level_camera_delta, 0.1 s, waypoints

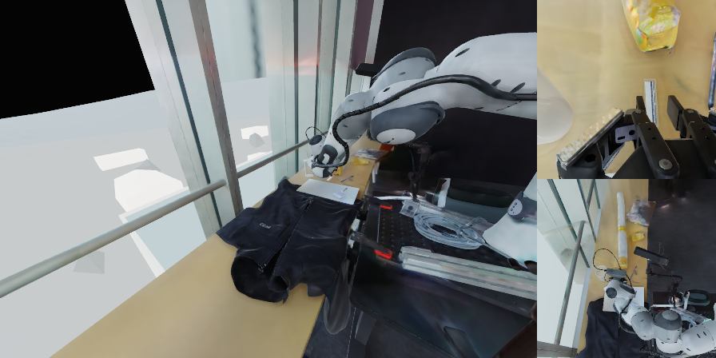R 365 420 928, 43 76 48, 74 0 -67, 29. Camera 467, -3 42 91, 100 8 0

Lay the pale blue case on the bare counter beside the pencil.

R498497488500501499540
